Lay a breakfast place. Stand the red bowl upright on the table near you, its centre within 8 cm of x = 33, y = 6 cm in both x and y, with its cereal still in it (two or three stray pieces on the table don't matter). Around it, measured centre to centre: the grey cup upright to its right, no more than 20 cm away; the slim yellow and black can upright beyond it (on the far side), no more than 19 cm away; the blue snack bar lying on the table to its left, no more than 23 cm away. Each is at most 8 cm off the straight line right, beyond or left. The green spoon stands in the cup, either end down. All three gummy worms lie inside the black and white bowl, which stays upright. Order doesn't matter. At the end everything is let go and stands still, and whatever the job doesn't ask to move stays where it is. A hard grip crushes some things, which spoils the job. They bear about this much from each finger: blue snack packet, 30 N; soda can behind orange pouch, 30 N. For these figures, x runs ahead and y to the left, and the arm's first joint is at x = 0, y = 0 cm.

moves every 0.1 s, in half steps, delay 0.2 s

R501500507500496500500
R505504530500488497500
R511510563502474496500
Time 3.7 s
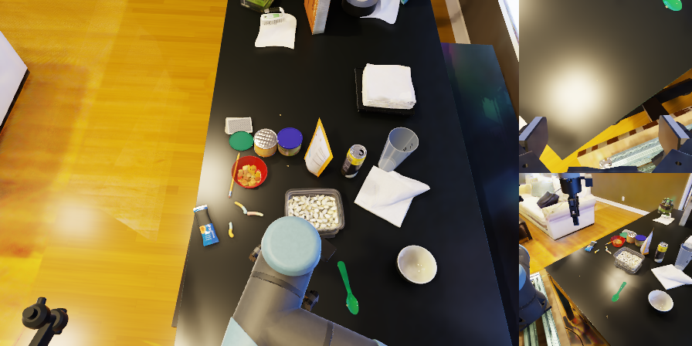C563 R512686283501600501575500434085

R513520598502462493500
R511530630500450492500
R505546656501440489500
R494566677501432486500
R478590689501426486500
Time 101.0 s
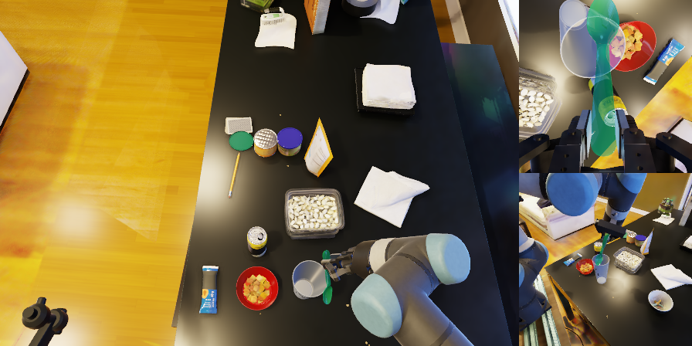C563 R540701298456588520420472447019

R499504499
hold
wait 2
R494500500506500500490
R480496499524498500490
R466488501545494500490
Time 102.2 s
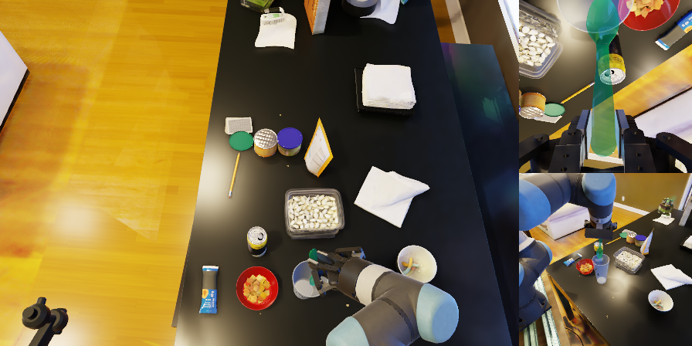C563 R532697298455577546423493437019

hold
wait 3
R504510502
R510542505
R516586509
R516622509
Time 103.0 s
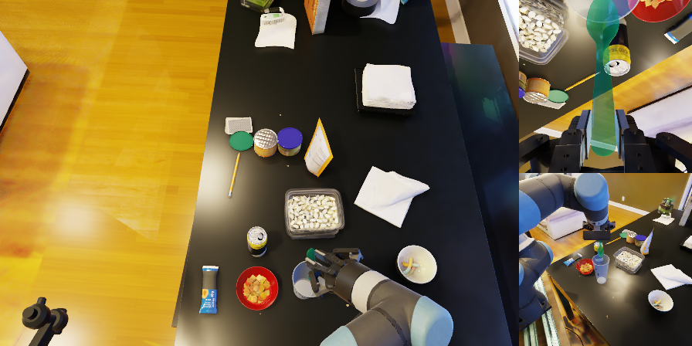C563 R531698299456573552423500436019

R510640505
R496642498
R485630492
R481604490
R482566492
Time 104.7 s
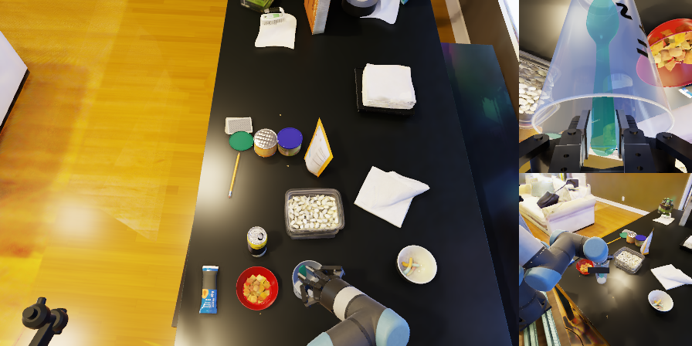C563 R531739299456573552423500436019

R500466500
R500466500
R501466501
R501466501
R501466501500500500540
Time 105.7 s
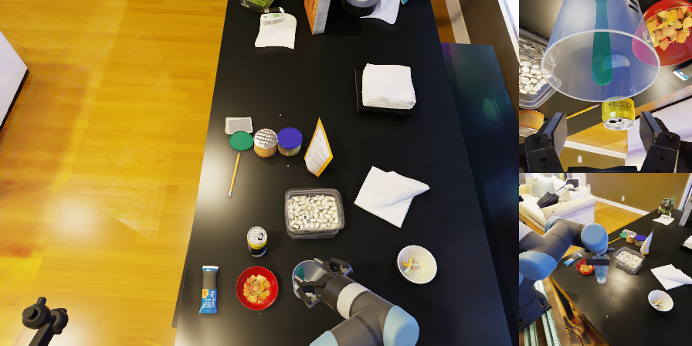C563 R530727299456573552423500436063

hold
hold
hold
hold
hold
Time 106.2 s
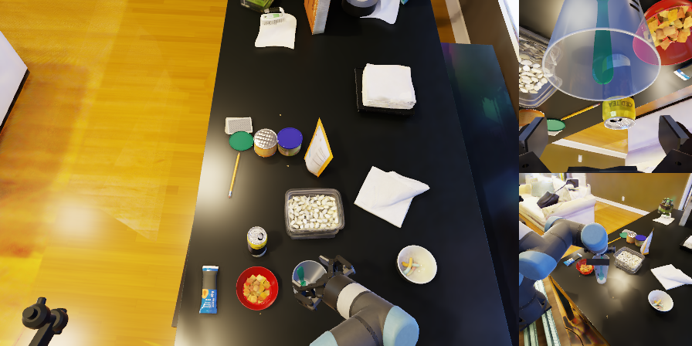C563 R531727299456573553423500436085

R504486502
R508450503
R510406505
R504374502
R496374498
R493406495
R495454497
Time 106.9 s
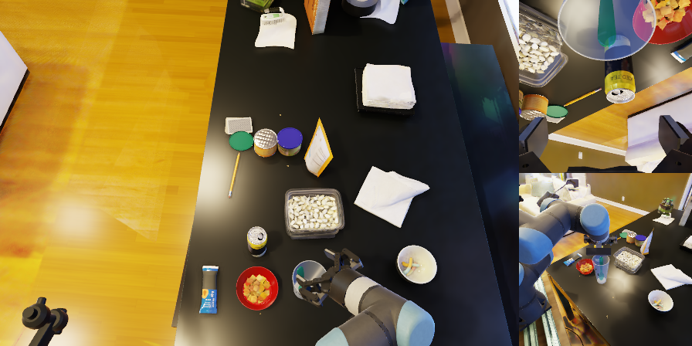C563 R532714299456573553423500436085

R499488499
hold
hold
hold
hold
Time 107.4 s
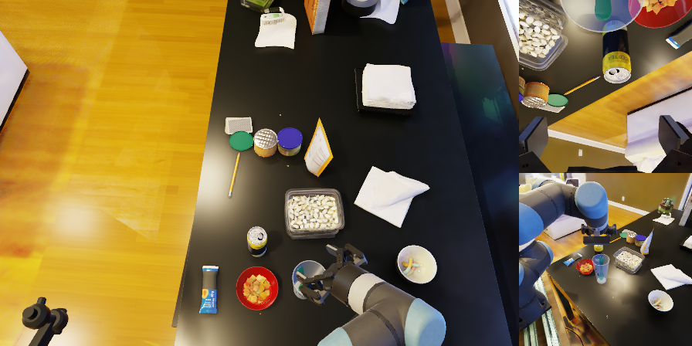C563 R531702299456573553423500436085

hold
hold
hold
hold
hold
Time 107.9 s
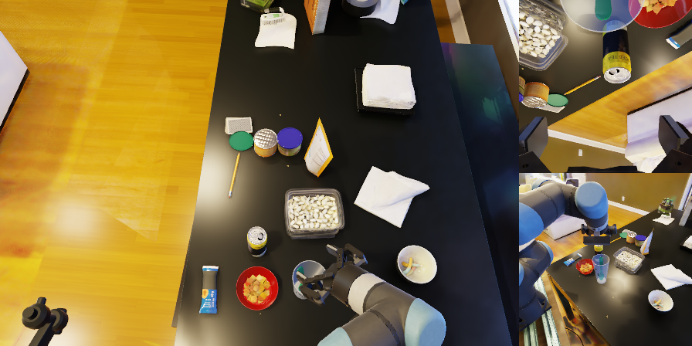C563 R531702299456573553423501436085

hold
hold
hold
hold
hold
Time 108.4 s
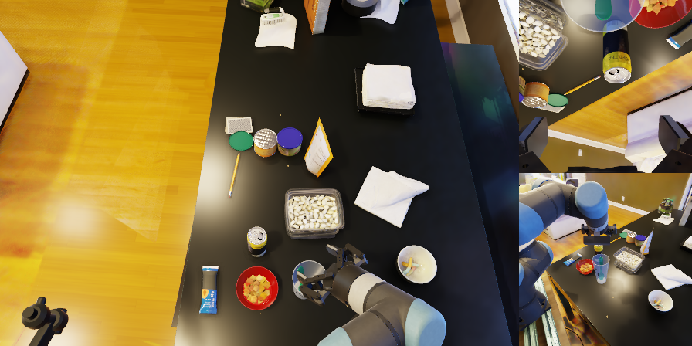C563 R531702299456573553423501436085

done
